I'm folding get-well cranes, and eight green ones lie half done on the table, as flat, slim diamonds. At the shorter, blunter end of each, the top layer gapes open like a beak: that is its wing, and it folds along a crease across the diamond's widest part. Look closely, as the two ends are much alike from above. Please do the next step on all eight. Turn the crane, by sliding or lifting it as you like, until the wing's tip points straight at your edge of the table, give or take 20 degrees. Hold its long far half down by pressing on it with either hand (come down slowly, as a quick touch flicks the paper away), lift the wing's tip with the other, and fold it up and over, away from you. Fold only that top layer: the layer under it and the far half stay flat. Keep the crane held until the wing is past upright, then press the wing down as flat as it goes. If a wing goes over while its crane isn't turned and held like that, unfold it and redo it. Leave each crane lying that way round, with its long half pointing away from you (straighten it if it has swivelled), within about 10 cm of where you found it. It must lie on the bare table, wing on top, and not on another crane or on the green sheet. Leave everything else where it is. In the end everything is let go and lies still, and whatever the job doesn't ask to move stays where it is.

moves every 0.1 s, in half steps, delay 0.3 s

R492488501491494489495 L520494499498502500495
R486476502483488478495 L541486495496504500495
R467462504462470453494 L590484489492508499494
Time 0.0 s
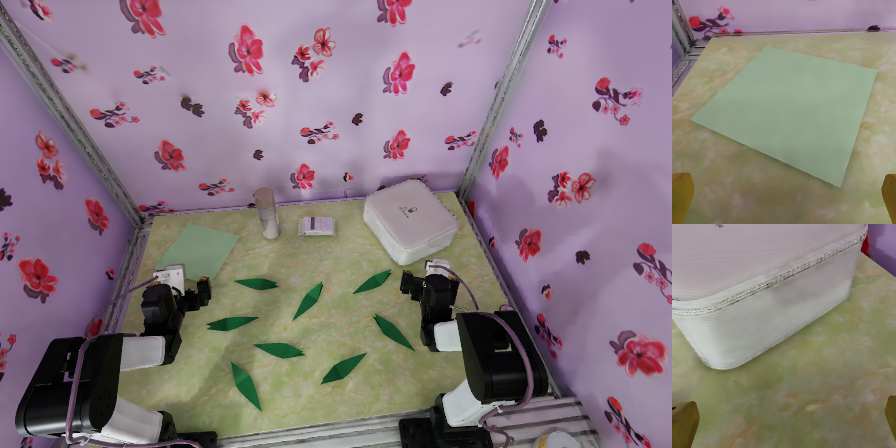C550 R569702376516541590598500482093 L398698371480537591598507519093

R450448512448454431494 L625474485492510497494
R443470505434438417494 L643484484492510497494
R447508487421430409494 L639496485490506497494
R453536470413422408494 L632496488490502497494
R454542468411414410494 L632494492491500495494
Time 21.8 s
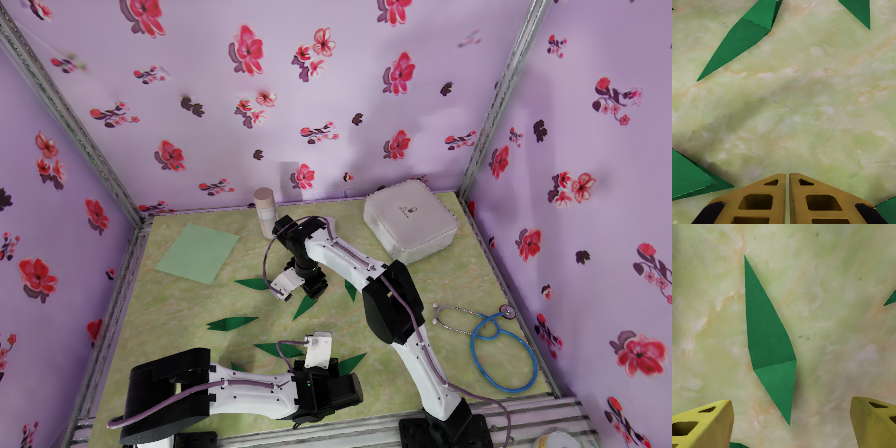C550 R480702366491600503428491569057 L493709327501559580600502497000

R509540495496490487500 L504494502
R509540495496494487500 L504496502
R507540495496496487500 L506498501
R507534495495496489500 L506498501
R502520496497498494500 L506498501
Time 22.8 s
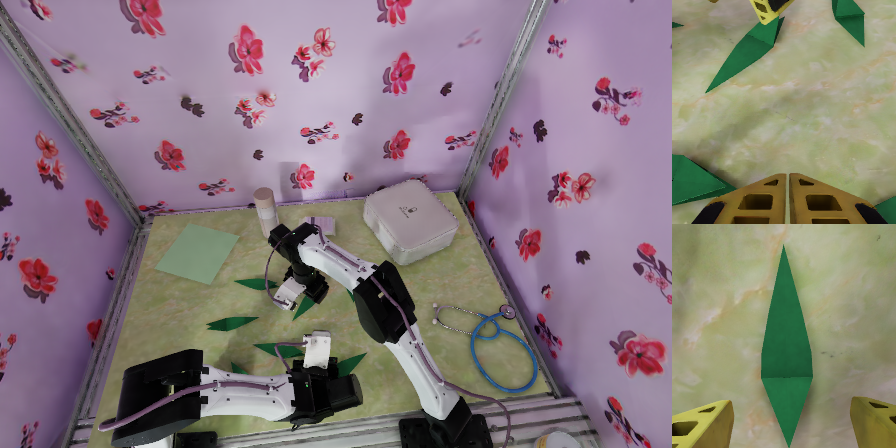C550 R481708364500600500418500557057 L493706327501557582600501497000

hold
R502520498
R502542496
R502556496
R498556502
R489544511505500507500
R488538513507500507500
R489530511505500505500
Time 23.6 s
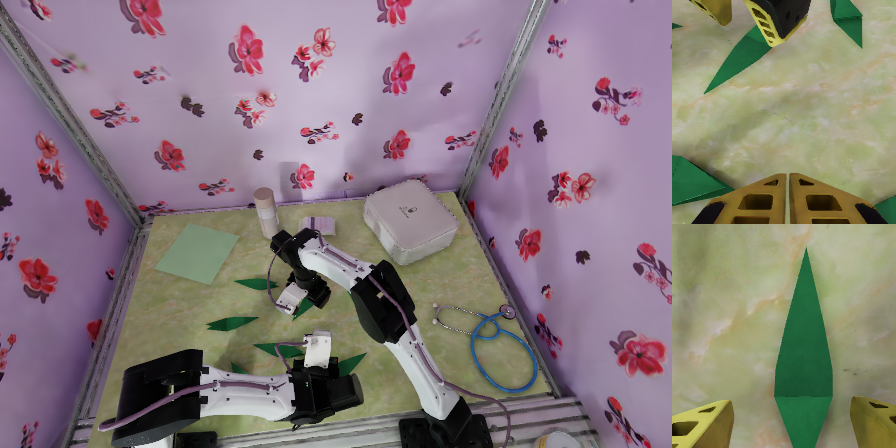C550 R483713362502600498418503557057 L494706327502557582600501497000

R493530509
R493522507
R495522505
R498522504
R498522502
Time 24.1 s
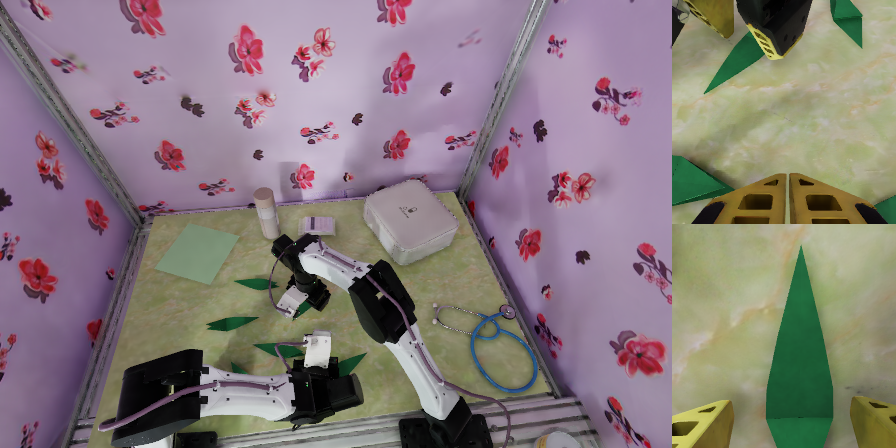C550 R482717363500600500418500557057 L494706327502557582600501497000

R498522502
R498520500
R500514500
R498506502
R498504502
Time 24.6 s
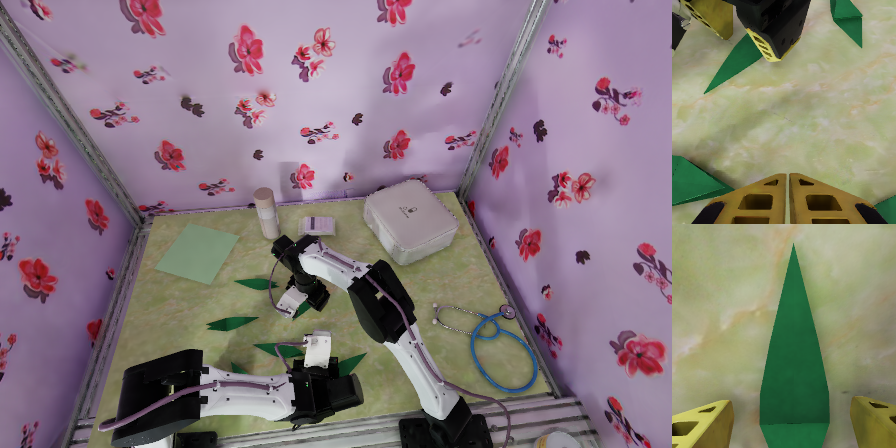C550 R482719364500600500418500557057 L494706327502557582600501497000

hold
R500504502500500502495
R500502502500500502495
R498502502502500502494
R498502502502502502494
R498502502502502502494
R498502502502502502494
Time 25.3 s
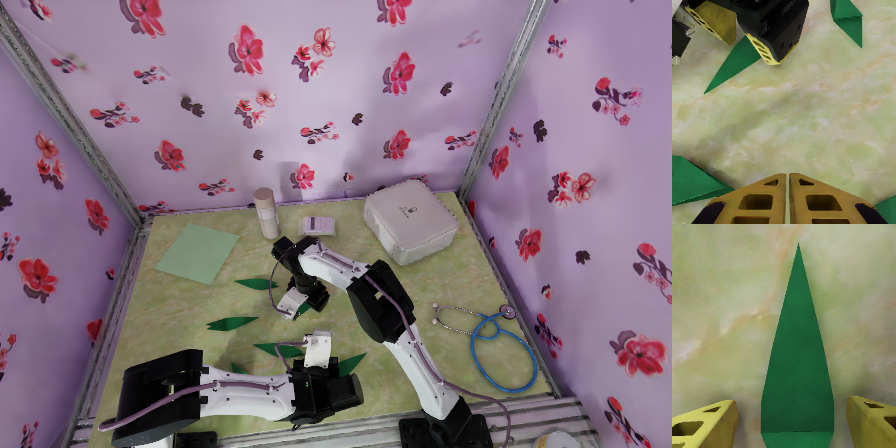C550 R482720363501600500418500557052 L494706327502557582600501497000

R498502502500502502494
R498502502500502502494
R500500500500500500494
R500500500500500500494
R500500500500500500494
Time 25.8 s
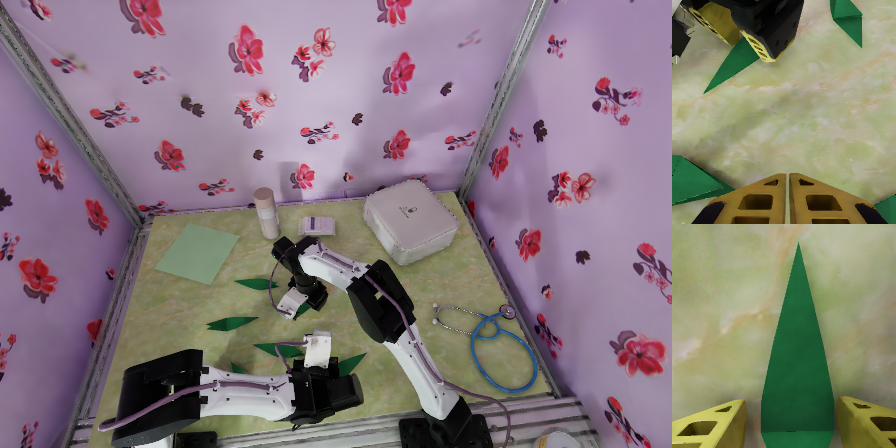C550 R482720363501600500418500557042 L494706327502557582600501497000

R500500500500500500494
R500500500500500500495
R500500500500500500495
R500500500500500500507
hold
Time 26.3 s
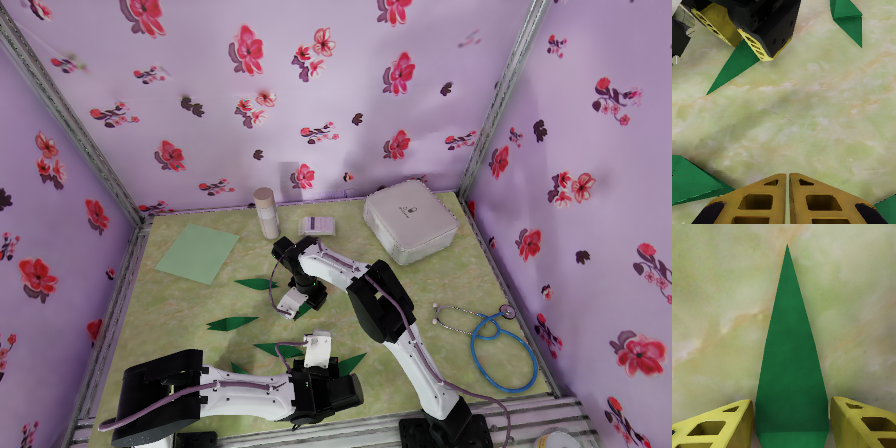C550 R482720363501600500418500557036 L494706327502557582600501497000

R500482500
R500464500
R504462500500514500500
R506460501500528500500
R516460498500570502500
R524458499500606502500
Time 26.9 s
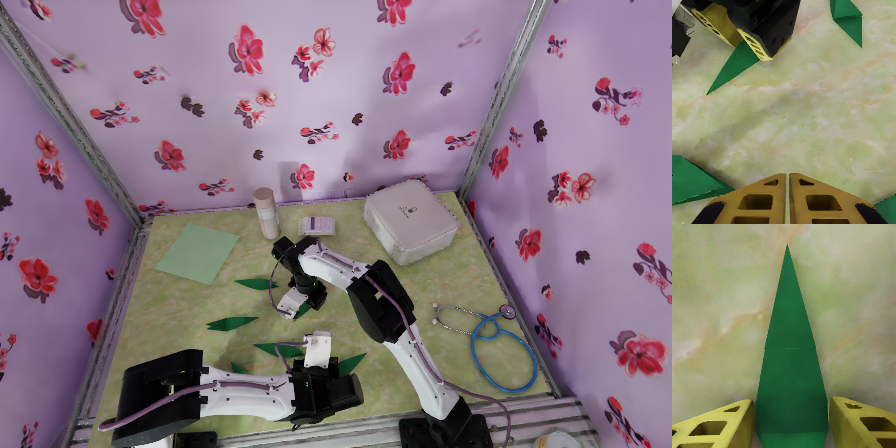C550 R482719363501600500418500557036 L494706327502557582600501497000

R532460498500636502500
R536456499500654504500
R540456501501664504500
R541456507503670506500
R539456513505672507500
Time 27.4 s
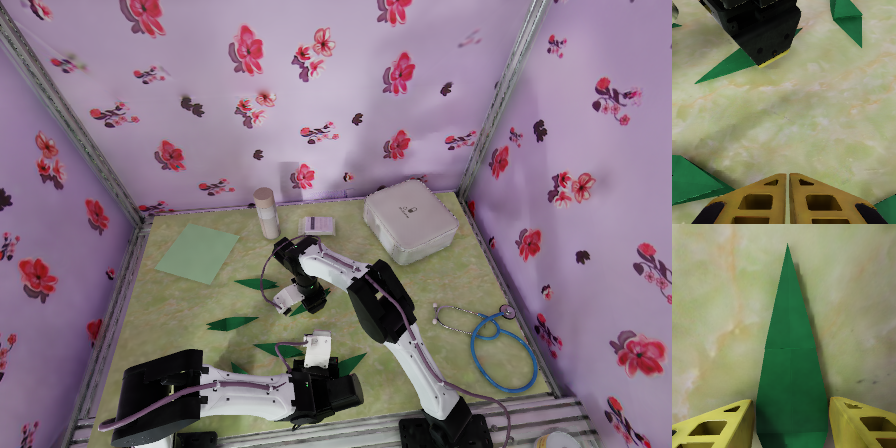C550 R484720362502600499450502587036 L494706327502557582600501497000

R536456517507674507500
R532456518507674507500
R532456516509674509500
R530456518509664509500
R528456518509652509500
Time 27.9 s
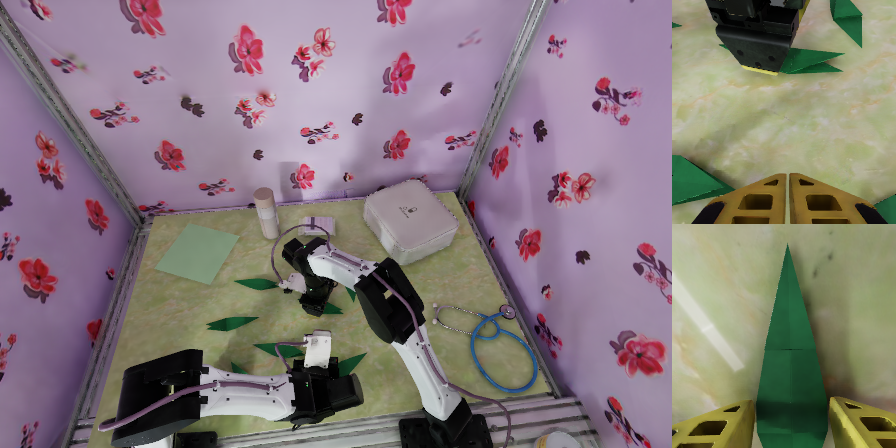C550 R491720361503600497542501591036 L494706327502557582600501497000

R518472520509620509500
R512490518509592509500
R506492517509562509500
R506496519509540507500
R505494521507526505522
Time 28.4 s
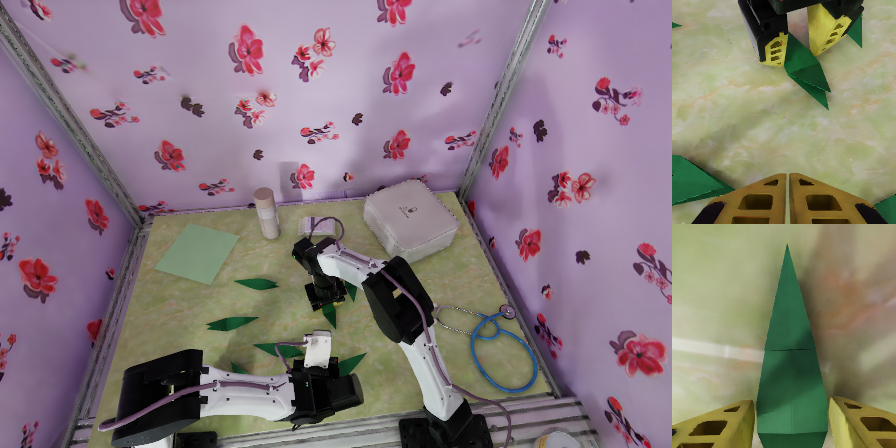C550 R497719360502600498595499530035 L494706327502557582600501497000

R508492519506520503522
R507472521506516503514
R508450519504512502500
R501446522495510511495 L508500515
R497440528483508520495 L516502530
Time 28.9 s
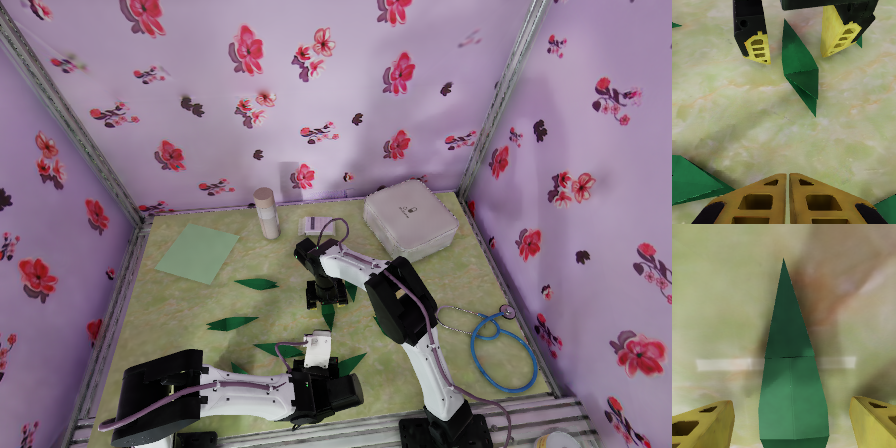C550 R497720360499600500599501513056 L494706327502557582600501497000

R490444533465506538494 L531510556
R487456527447500550500 L544520580
R482472514436494559500 L545534572
R478474501430490564500 L538544551
R478470485441490555500 L527536524498506504500
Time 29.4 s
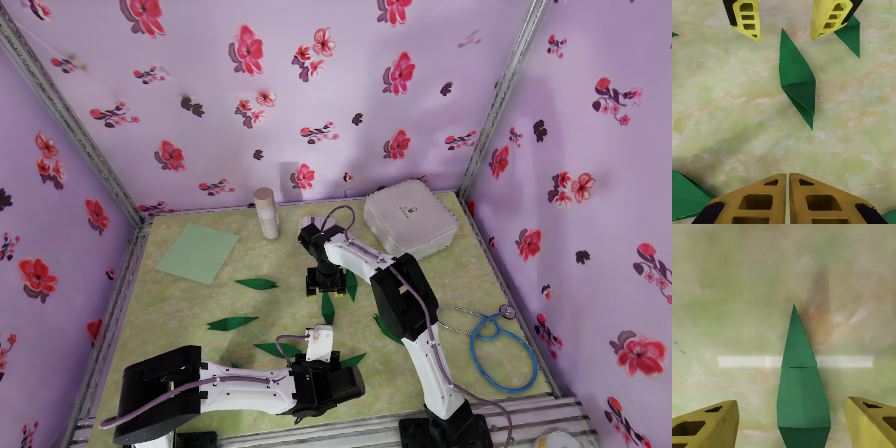C550 R495714367488599495599513509051 L495704332501557582600501498000

R479462475452492544500 L523526513
R488456466466494530500 L519520506
R489452474477496521500 L515520506
R498458482486500514500 L511522505
R501466488489502509500 L511522505
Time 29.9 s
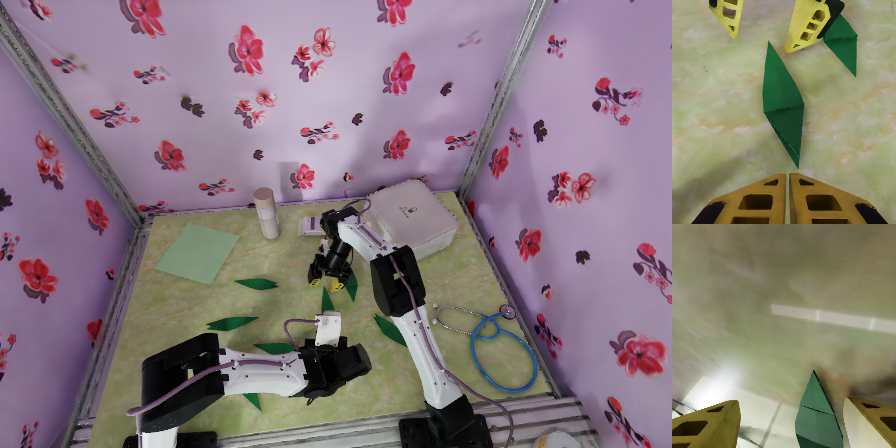C550 R492716372462586465591542504050 L499707339501557582600502497000

R503472490489504507500 L509520505
R505472491491504507500 L505512505
R505474495493504505500 L503502504
R504480500 L501498504
R502482500
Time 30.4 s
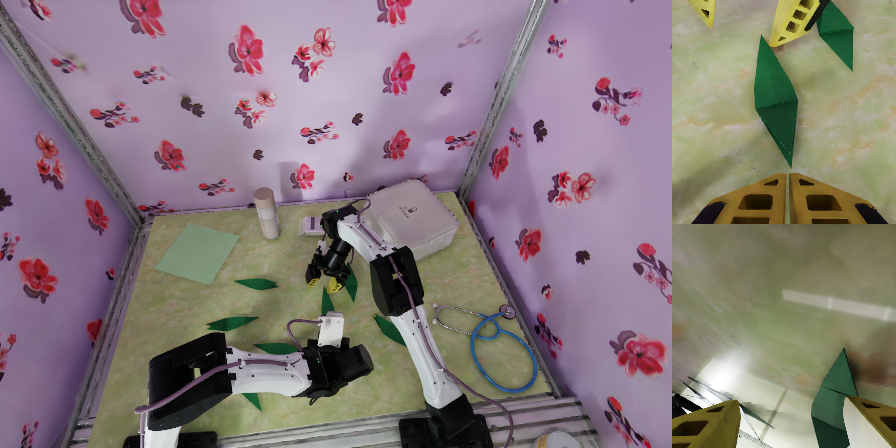C550 R491714369458581460588547503050 L501710339501558582600503496000

R500486502
R498490502
R498492502
R498492502
R500494502
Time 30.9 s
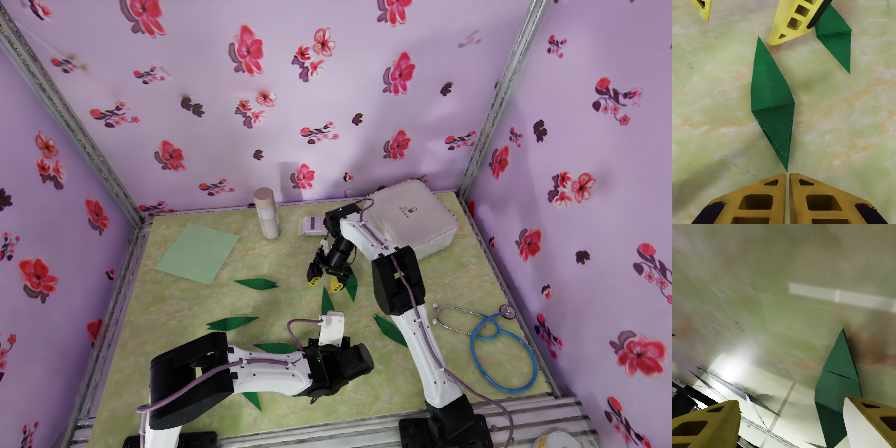C550 R492712369456579457588548500050 L501710340502557582600502497000

R498494502
R500494502
R500494502
R498496502
R500496502
R500496502
R500496502
R500496502
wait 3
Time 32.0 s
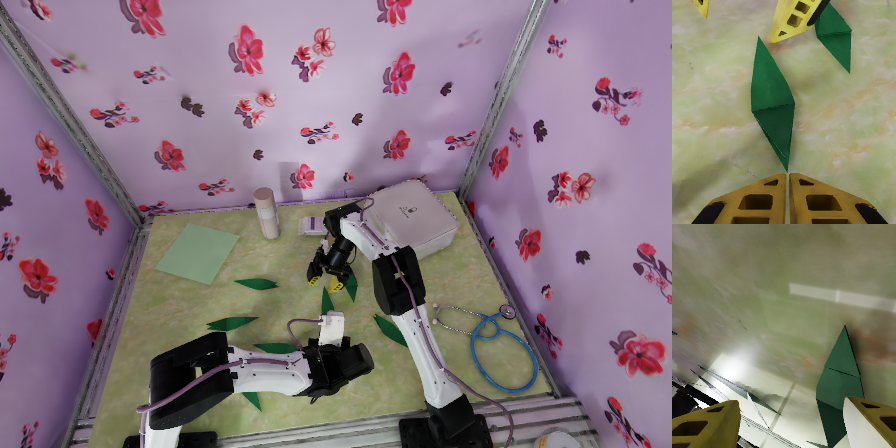C550 R491711369456579458588548500050 L501710340502557582600502497000

hold
R494508485496496498500 L504506486500494500500
R490512470493492495500 L507512473500490500500
R490520470493494495500 L507516477502490500500
R493526473491494495500 L501518480502492500500
R497530475489496495500 L493520491504494500500
R498530484491496495500 L490520501504494500500
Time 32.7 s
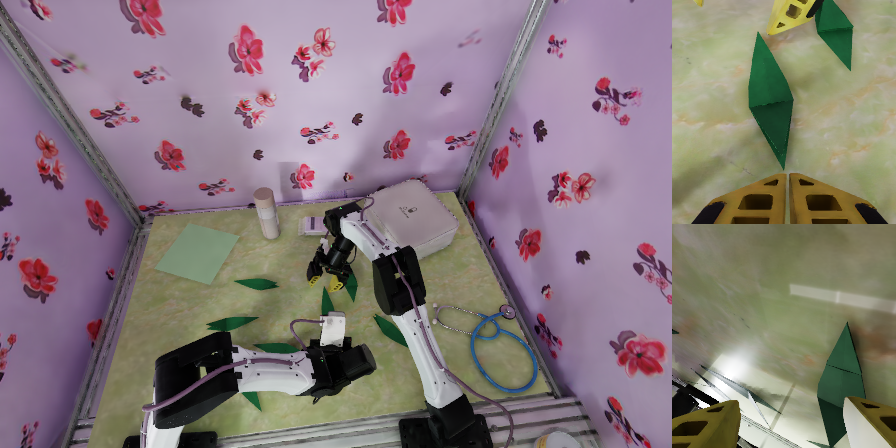C550 R491711369456579458587548500050 L502711339500558581600501499000

R498534484491496495500 L491518507504496500500
R498538484491496495500 L492514513506496499500
R500542484489496495500 L492510515506496499500
R498544484489496493500 L489508521
R498546486489496493500 L488506517
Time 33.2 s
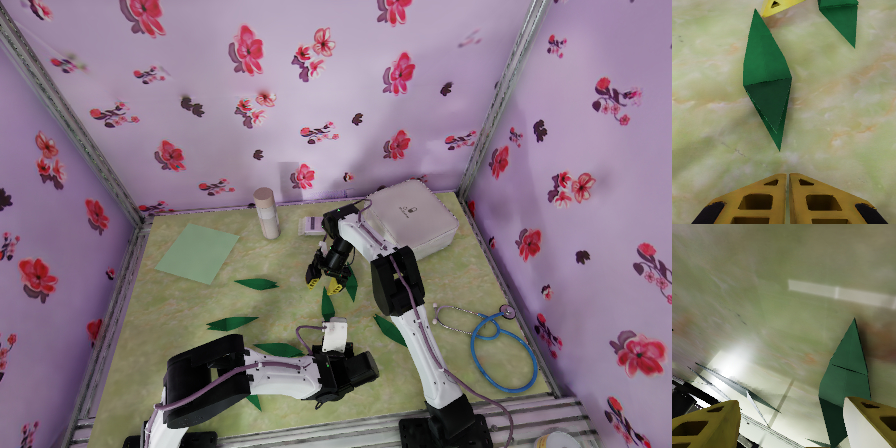C550 R491712367457579456588548500050 L502715338499559581600502500000

R498546486489498493500 L489504511
R500546484489498493500 L491502505
R500544482489498493500 L492502501
R500544484489496493500 L492504501
R500544482489496493500 L490504501
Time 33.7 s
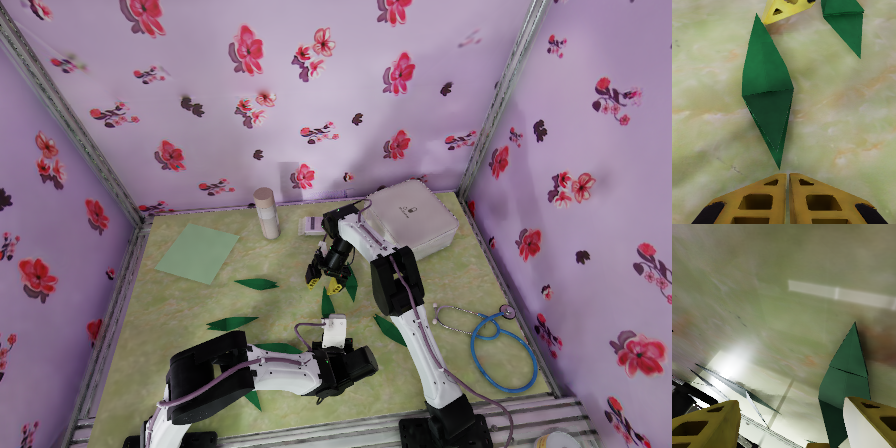C550 R491712367457579456588548501050 L502716341499558581600501501000

R500544482489498493500 L490504501
R500540484491498495500 L490504501
R501528488493498495500 L490504499
R503516494 L492502499
R502512496 L494502499
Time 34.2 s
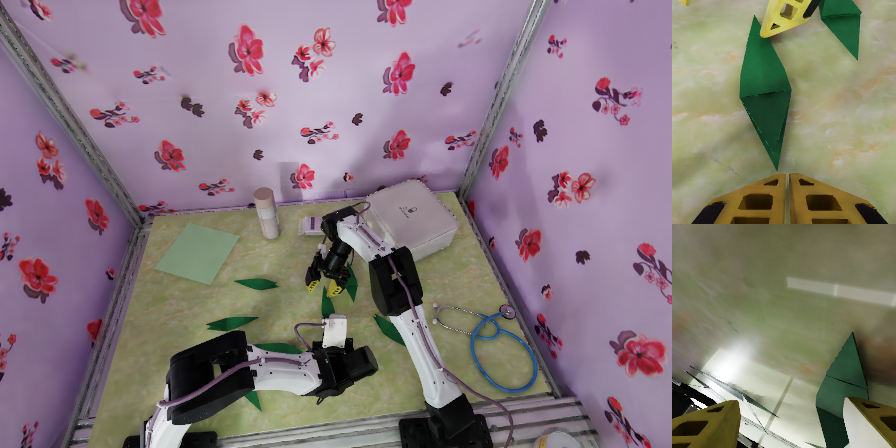C550 R490715366458579454588547500050 L502716341499558582600501501000

R502512496
R502512496
R502512496
R502512496
R500510498 L499500506
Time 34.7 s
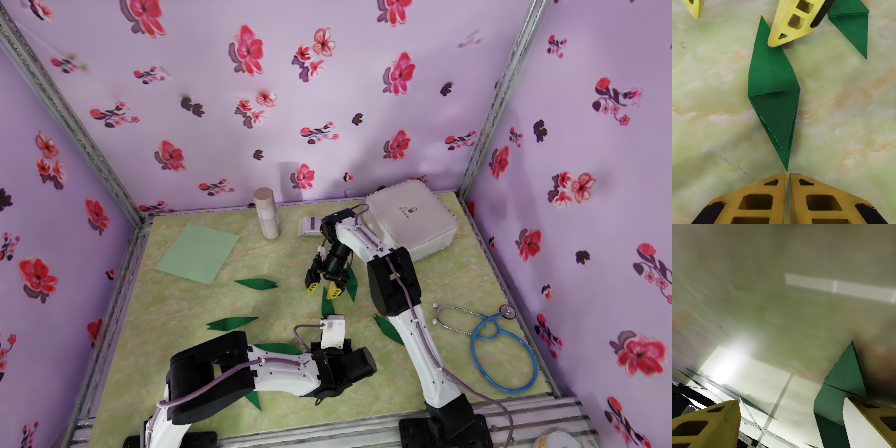C550 R490716366459578453589546500050 L501716341498557582600502501000

R500508500 L499502512
R500508500 L498500520
R500508500 L497500524
R500508500 L497494524
R500508500 L499488520
R500508500 L503482523498504498500
R500508500 L507474527500504496500
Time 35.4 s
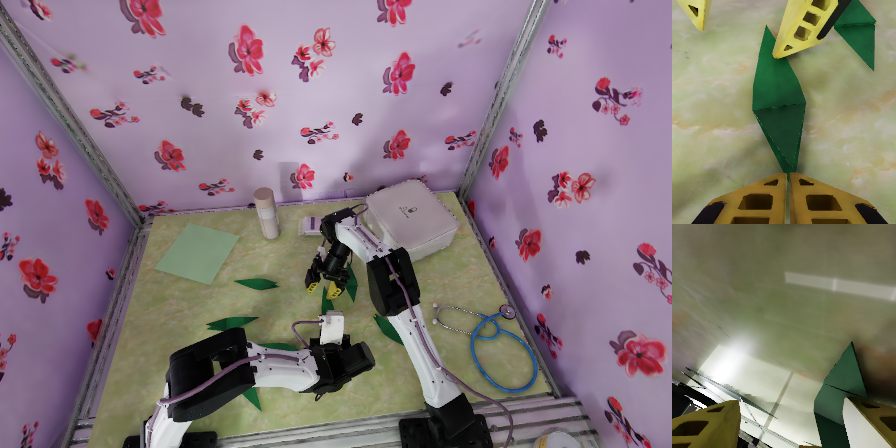C550 R490716366459578452589546499050 L500716344497556583600502503000

R500508500 L510468535501504494500
R500508500 L513464540503506492500
R500508500 L516466546503506490500
R500506500 L520470551505506489500
R500508500 L522478547503506488500
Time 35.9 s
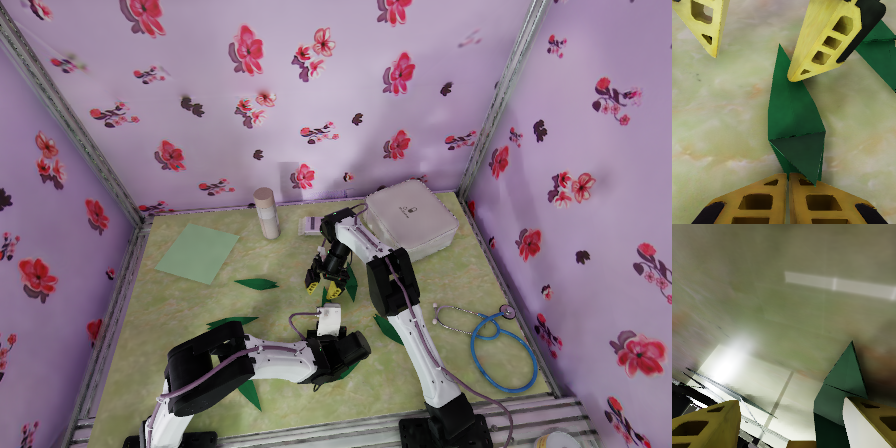C550 R490716366459578452589546499050 L497715350493555583600506504000

R500508500 L525488543503506488500
R500508500 L526498534501508490500
R500508500 L529506526499508490500
R500508500 L530502518499508490500
R500506500 L531500514500508488500
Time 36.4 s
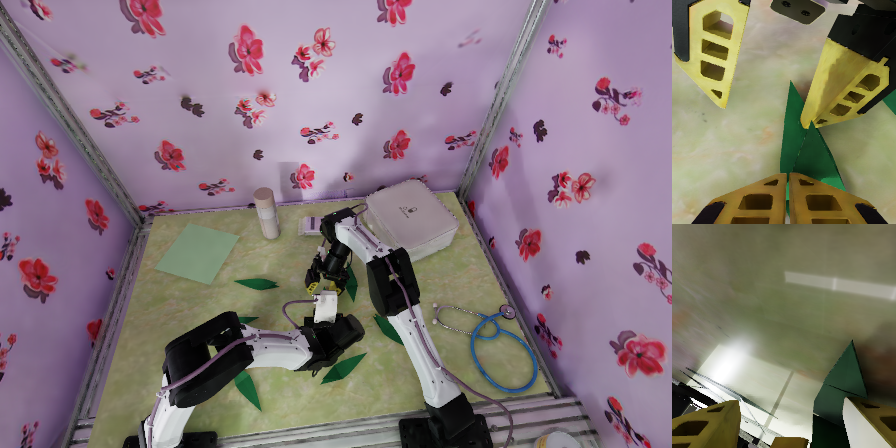C550 R490716366460578452589546499050 L495714358493553585600506504000

R500506500 L529494510500506488500
R500506500 L527492507499506490500
R504494502502500500500 L526492505499506490500
R505480507504500502500 L524492505497504490500
R516466518509502505500 L524494505497504490500
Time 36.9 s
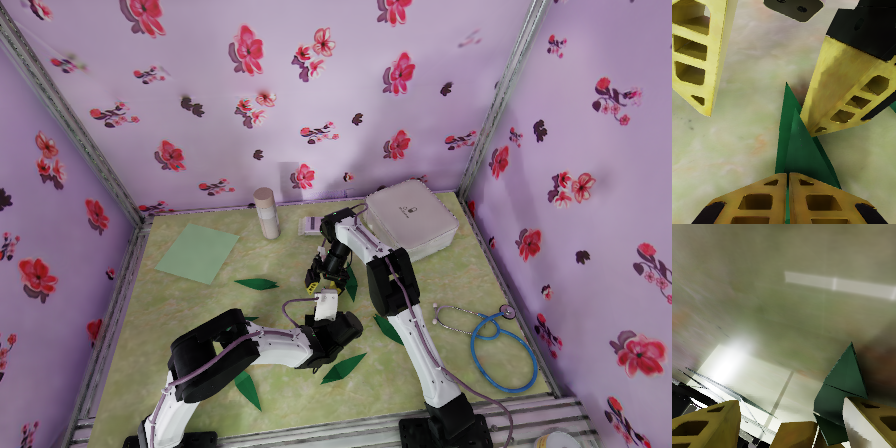C550 R490716366460578452589546499050 L496716360494552585600505503000

R527452530513504510500 L524494505497504492500
R512414534523508511500 L522496505497504492500
R495376538533510512500 L517498506497502494500
R466358548554516517500 L510504503497502496500
R440350557570522521500 L505508505494500497500
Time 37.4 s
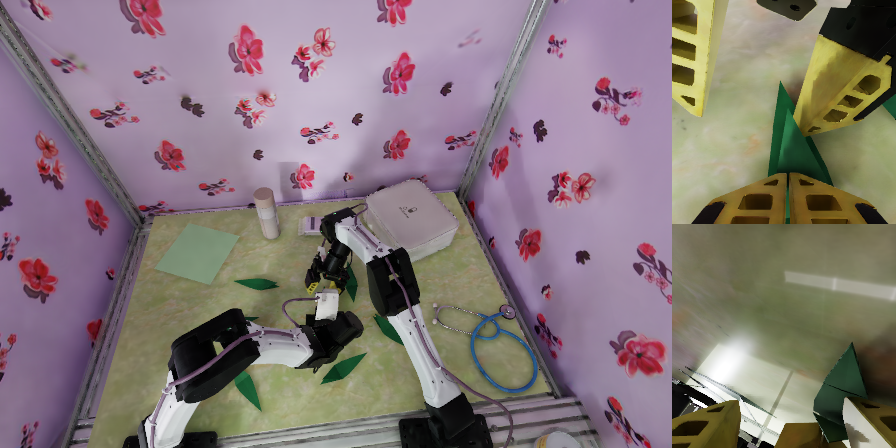C550 R491716366459578452589546500050 L497716360496553585600504502000

R439406555568522521500 L504508502494500497500
R437468555560520522500 L502508500494500497500
R455496551542516517500 L499508496
R475492553531516514500 L497508494
R481458556529512514500 L495506493
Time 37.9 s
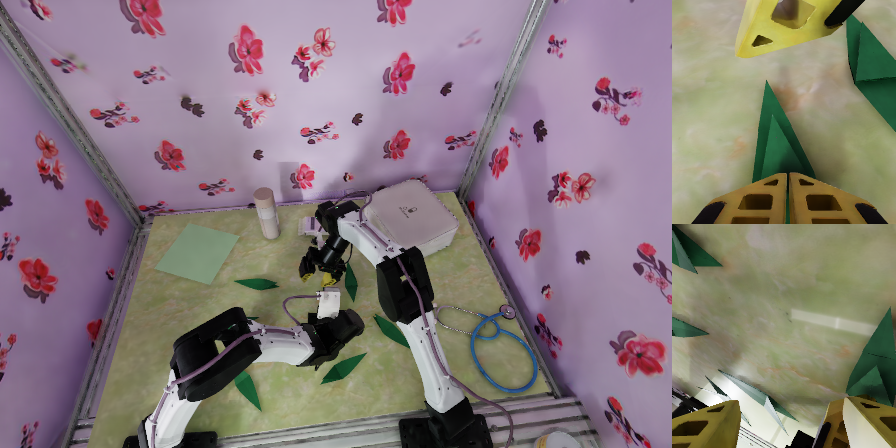C550 R485703369453584474586550507050 L498717361498555584600502501000

R486450547525510513500 L495506493
R492450533519508510500 L495506495
R495450528515508510500 L495506493
R497452522513506510500 L495506493
R498454516511504507500 L495506493
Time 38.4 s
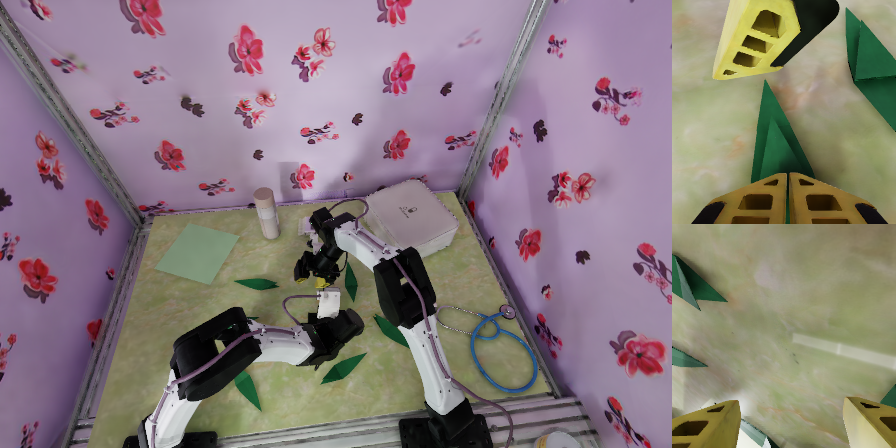C550 R482709372451585483586551508050 L499717361499555583600502500000

R497464510509502505500 L495506493
R499482506 L495506495
L495506495
R504510499 L495506495
R504510499 L495506495
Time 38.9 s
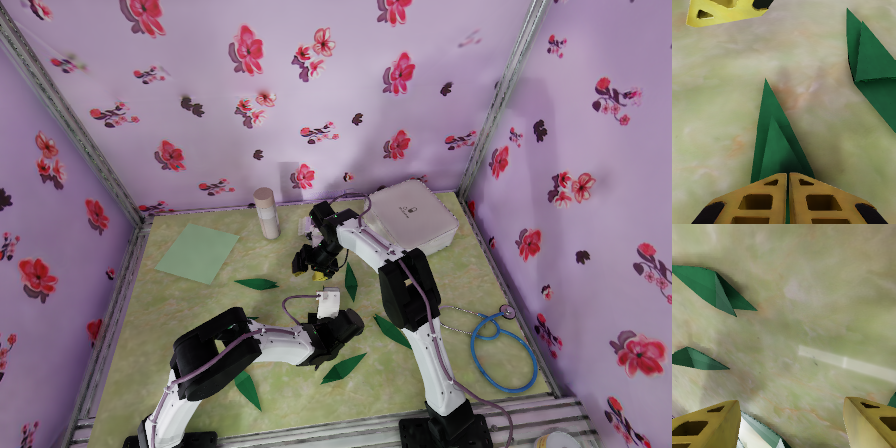C550 R480702374447584490584554510050 L499717361499555583600501501000

R502510498 L495506495
R502506500 L495506495
R502506500 L497506496
R502506500 L497506496
R502504500 L495506495
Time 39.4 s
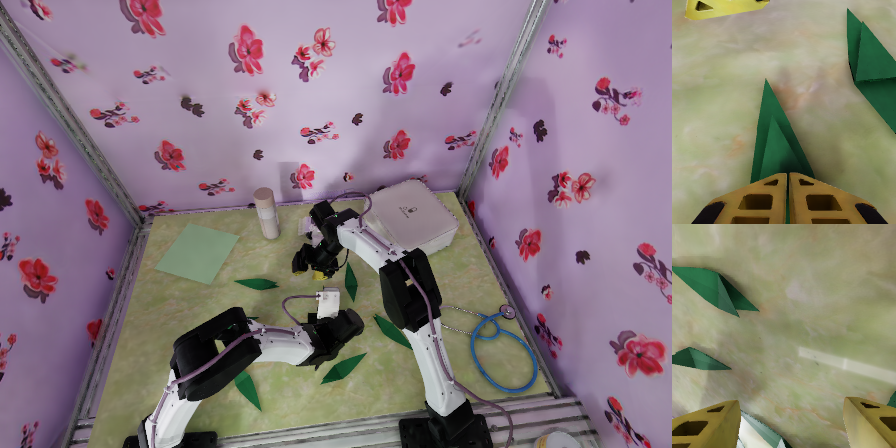C550 R481702374447584491584554510050 L498717361499555583600500501000

R502504500 L497506496
R502504500 L497506496
R500504500 L497506496
R500504500 L497506496
R500504500 L497506496
R500504500 L495506495
R500504500 L497506496
R500504500 L495506495
R500504500 L497506496
L500488498498500500500
L504470500501500494500
L506442501503500490500
L510416503505500489500
R496492483507490495508 L502400486507500489500
R490480467513480492508 L500388472511498489500
R475478424529450479505 L481402423511498491500
R462474386544424471500 L471424377509500495500
R452484353551402464500 L459452346508500499500
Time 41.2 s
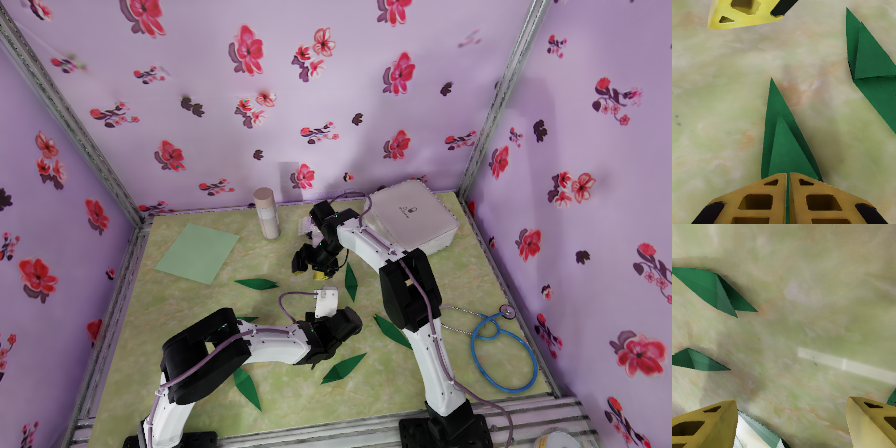C550 R481703375448585492584552511057 L497711358500558581600499500000

R455488347553392464500 L453464345510496499500
R465500361549390462500 L446474352512492500500
R476512374545390459500 L441480358514490498500
R484514387537398460500 L442480372514488498500
R489516396529404459500 L444480386515488496500
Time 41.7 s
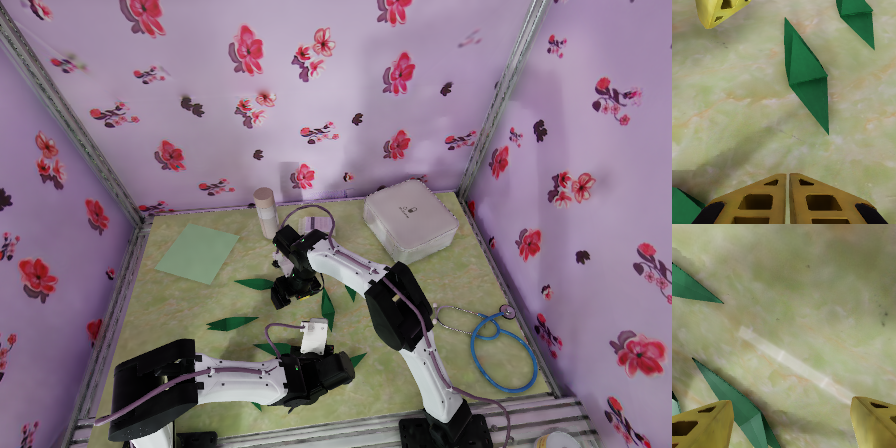C550 R469705349471595492570527566057 L490709327504562578600502493000

R497514425518426466500 L455472424517488494500
R504514452514444471500 L464468453517488494500
R511508477509466479500 L475468487517490496500
R515502490506480485500 L488468502517494496500
R511496495503488490500 L501468508517498496500
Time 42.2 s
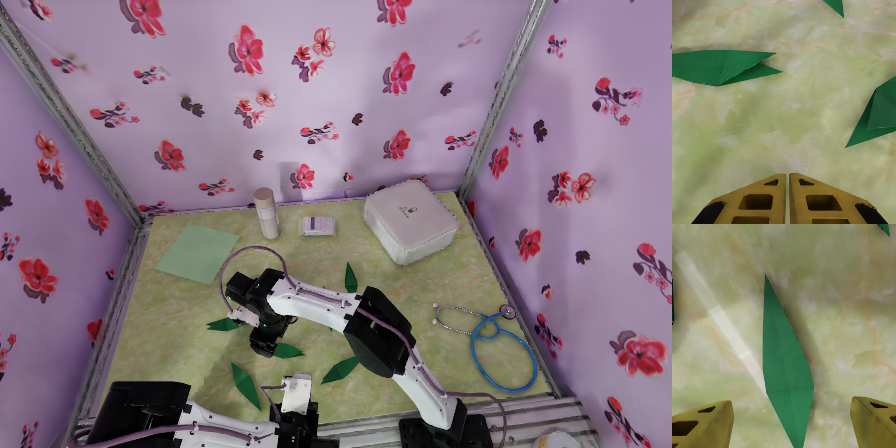C550 R462707330490600497530505595057 L483711303504563578600502494000

R509496495501490492500 L507468509516502498500
R507496495501492494500 L509468509516504498500
R507496495501492494500 L509468507516504498500
R507498495501494494500 L511472507514504498500
R505500495 L511476505512502498500
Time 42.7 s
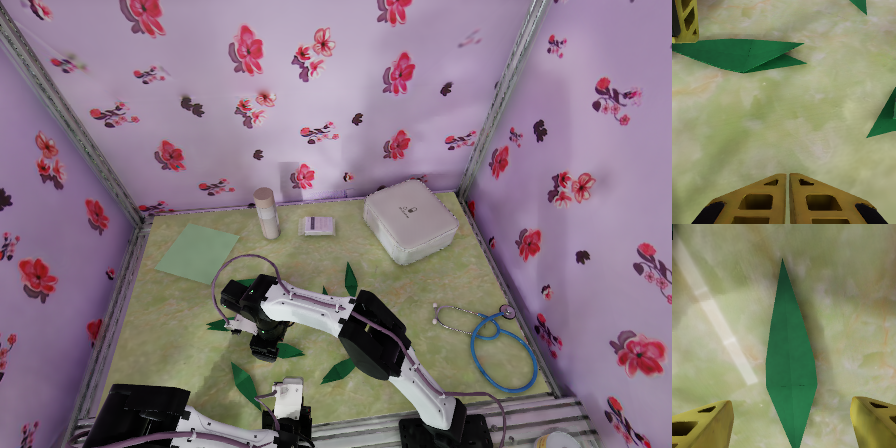C550 R463708330496600499522502597057 L479711301500562578600502499000

R501500494 L511480505508502497500
R501500494 L512486503504500497500
R499500496 L508494501
L506498499
hold
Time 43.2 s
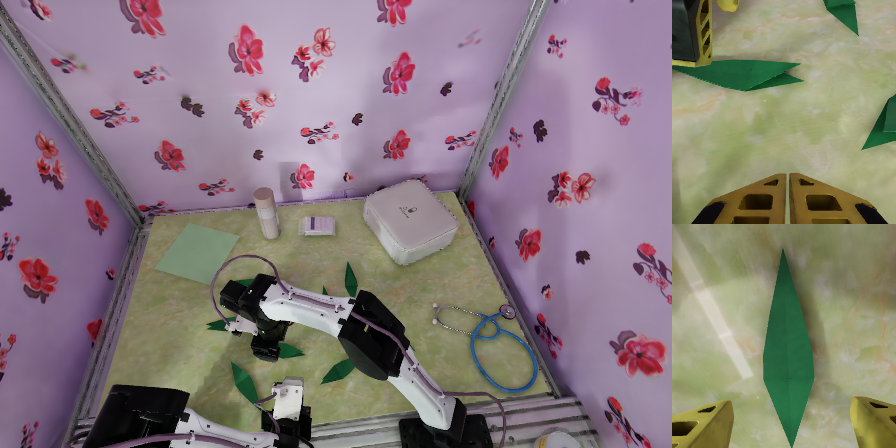C550 R464708329499600500520501598057 L479707302501557582600502497000

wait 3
R500522500
R502544502500498502500
R502560502
R502566502
R493554505
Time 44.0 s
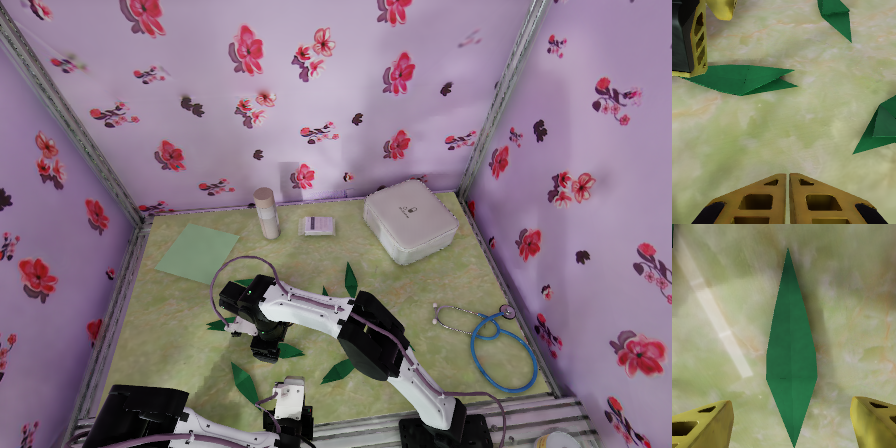C550 R464708329499600500519501598057 L480706302502556583600501498000

R491544507
R491536507
R495532505
R498526504
R500520502
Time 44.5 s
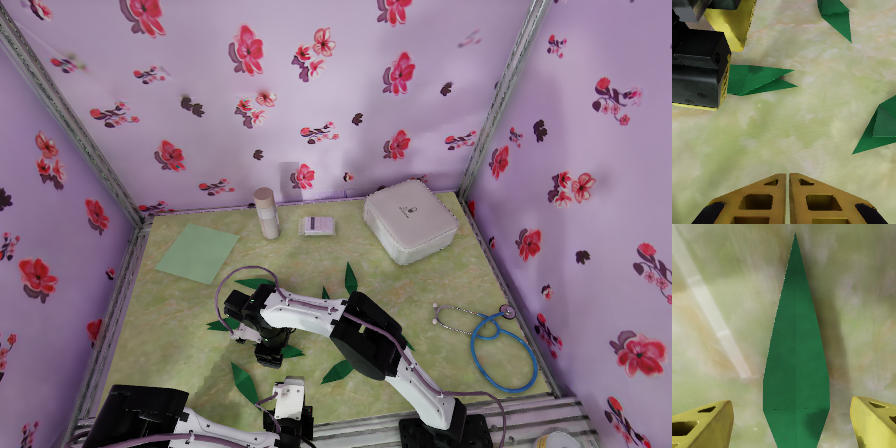C550 R465717329499600499518501598057 L480706302502556583600501498000

R502516502
R502516502
R504516502
R504514502
R504512502
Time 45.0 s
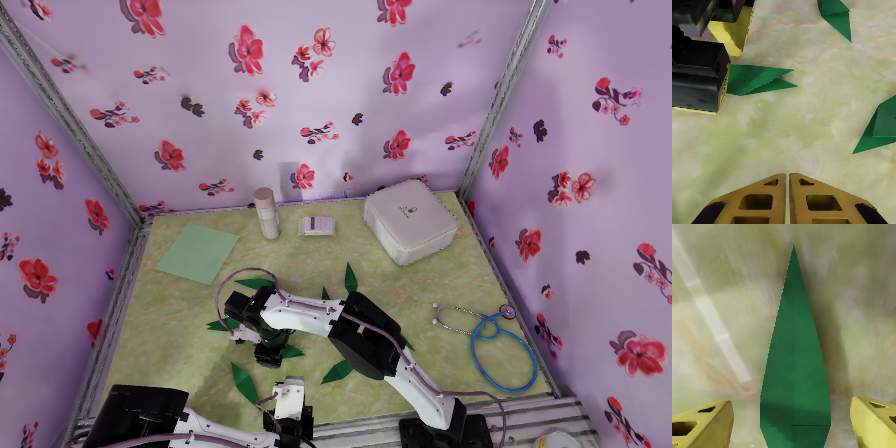C550 R464719329498600500518501598057 L480706302502556583600501498000

R500506502
R502506502
R502506502
R502508502500500500495
R502506500500500500495
R502504500500500500494
R502504502500500500494
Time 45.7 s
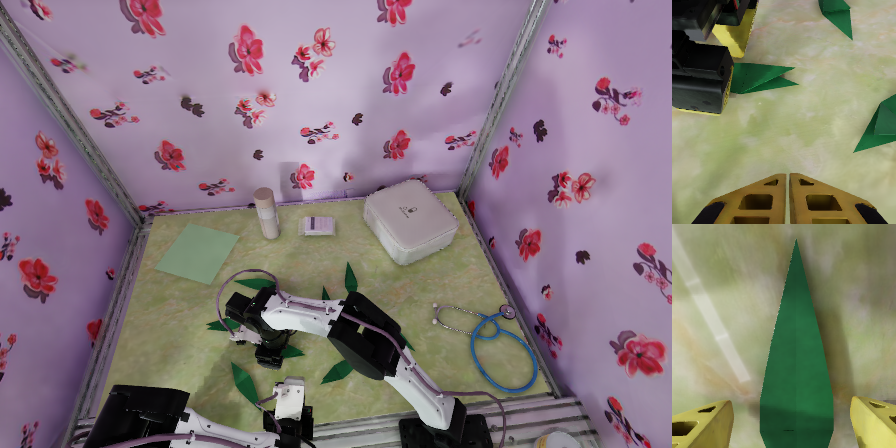C550 R465720329499600500518501598057 L480707302501556583600501498000

R502504502500500500494
R502504502500500500494
R502504502500502500494
R502504502500502500494
R500500500500500500494
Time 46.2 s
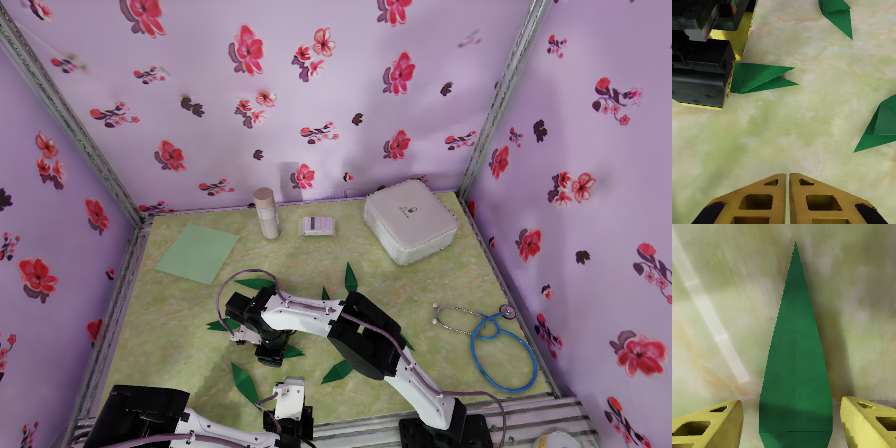C550 R464720329498600500517500598045 L480707302501556583600501498000

R500500500500500500494
R500500500500500500494
R500500500500500500494
R500500500500500500495
R500500500500500500495
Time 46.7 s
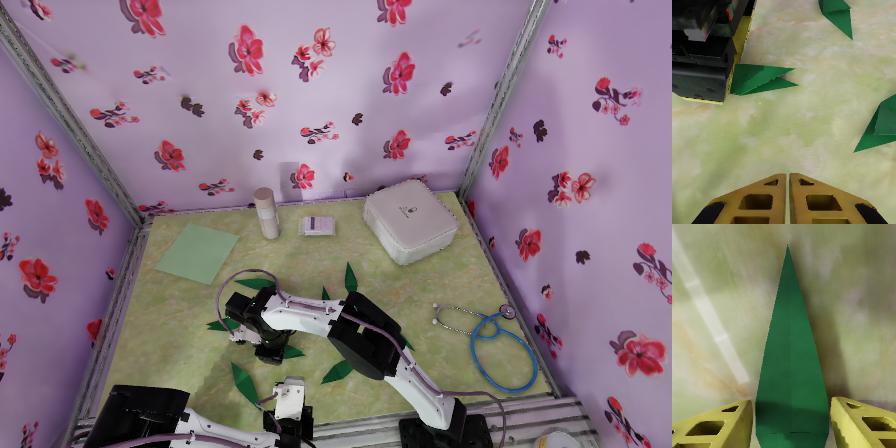C550 R464720329498600500517500598037 L480707302501556583600501498000

R500500500500500500507
hold
R500482500
R500464500
R506460501500514500500
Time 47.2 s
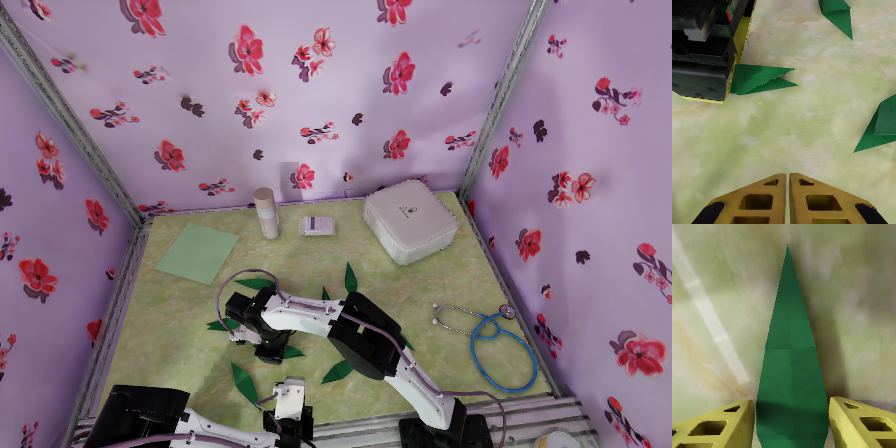C550 R464720329498600500517500598036 L480707302501556583600501498000

R510456503500530500500
R521456509500572502500
R533452512500610502500
R544452516500640504500
R554452521501660504500
R547454524503658506500
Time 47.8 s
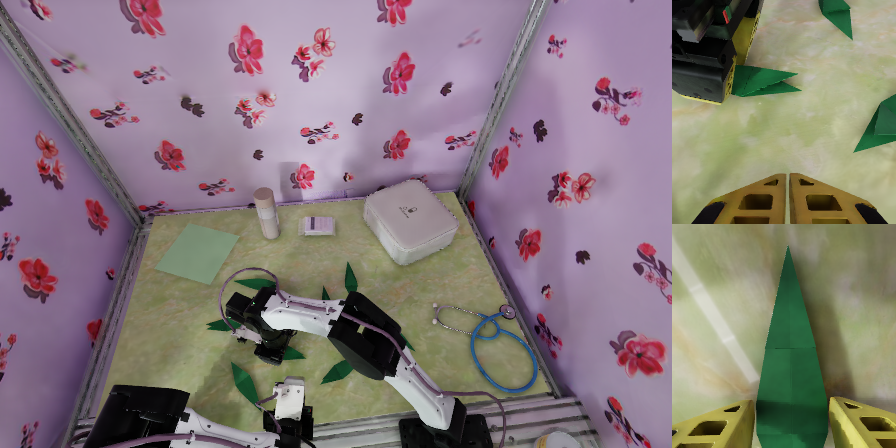C550 R466719328500600499532501595036 L480707302501556583600501498000

R535456525505650509500
R520476521507618511500
R510496517507592511500
R500496516507560511500
R496496516505538509500
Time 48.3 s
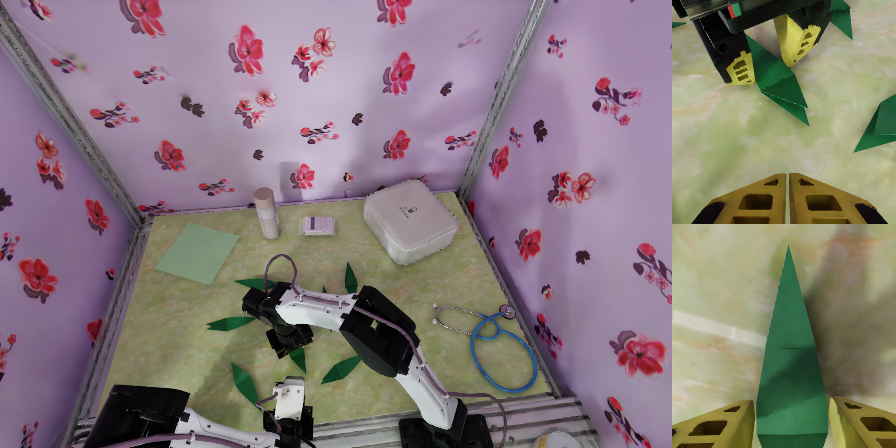C550 R476719329503600498591498540036 L480707302501556583600501498000

R498494516505524507522
R500494514503518504522
R500472514503514504514
R500452512504512502500
R496446518493510511495 L499496508
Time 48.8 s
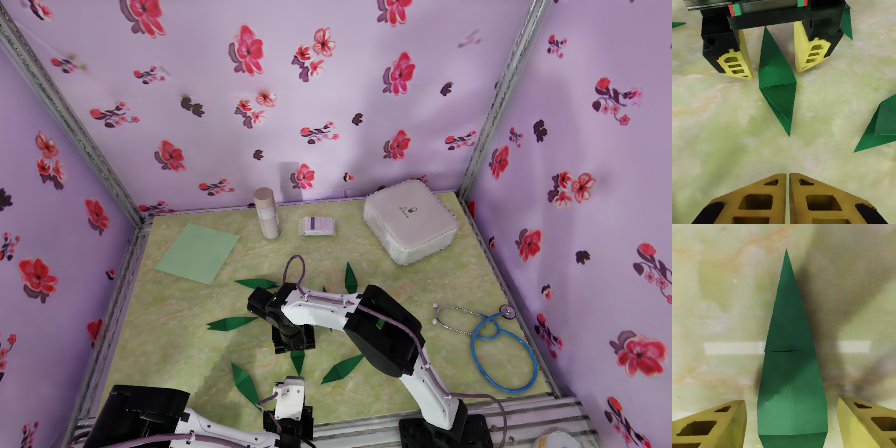C550 R477720330500600500599500514050 L480707302501556583600501498000

R491442521483508520495 L498494518
R482440528465506540494 L498502532
R474440527451500554500 L498510546
R465442522441494565500 L498520544
R454446516441490571500 L497524536
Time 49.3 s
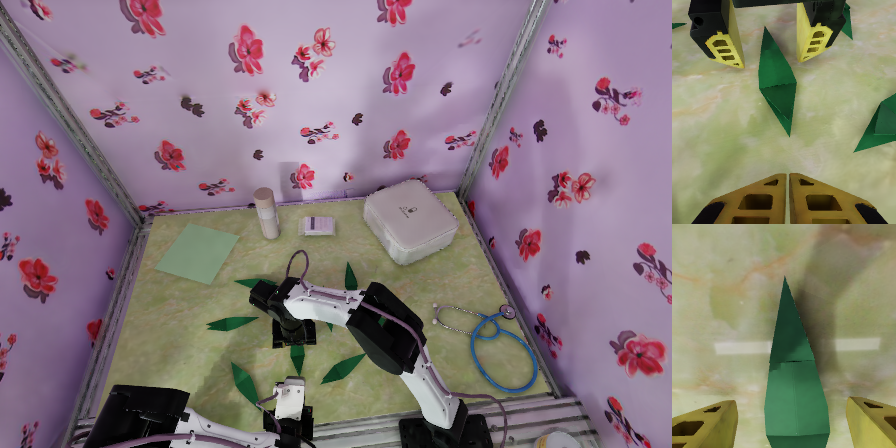C550 R477718333496600496599505510052 L480707303501557582600502497000

R456460500448488560500 L504514519501504494500
R461472487458488547500 L502508512501504494500
R470470482472490533500 L499504510
R476462485481494522500 L497504510
R483460492488498517500 L495502509
